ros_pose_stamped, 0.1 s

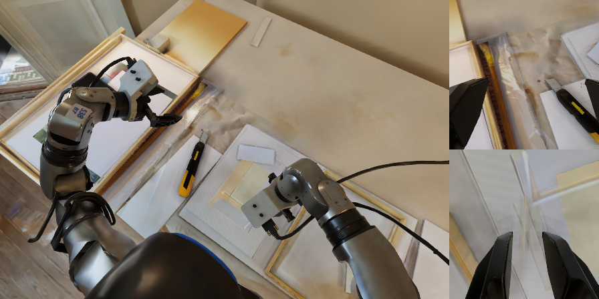R 254 -31 44, -21 8 -98, 37 93 0, 24. L 299 271 156, 74 -31 -60, -38 -92 1, 82. Camera 105 -8 606, 35 23 -91, 56 -83 0
right_pose: {position: {x: 0.2537, y: -0.0306, z: 0.0442}, orientation: {x: -0.186, y: -0.976, z: -0.020, w: 0.110}}
right_gripper: {position: 0.0245}
left_pose: {position: {x: 0.2991, y: 0.2713, z: 0.1560}, orientation: {x: 0.878, y: -0.173, z: 0.437, w: 0.092}}
left_gripper: {position: 0.0818}

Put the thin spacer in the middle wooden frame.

right_pose: {position: {x: 0.2535, y: -0.0312, z: 0.0343}, orientation: {x: -0.194, y: -0.975, z: -0.017, w: 0.108}}
right_gripper: {position: 0.0165}
left_pose: {position: {x: 0.2990, y: 0.2712, z: 0.1560}, orientation: {x: 0.878, y: -0.173, z: 0.437, w: 0.092}}
